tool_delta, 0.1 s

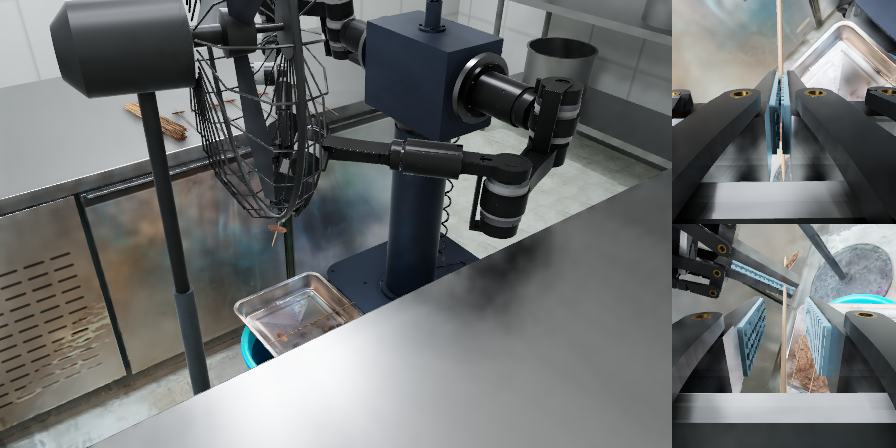R -126 781 1276, 5 61 -79, -66 61 44, 27. L -134 810 1214, -27 87 42, 94 33 -7, 1. Camera 1522, 0 56 83, 100 0 0

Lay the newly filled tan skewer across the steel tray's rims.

R500500500500500500502 L497512506500500500499
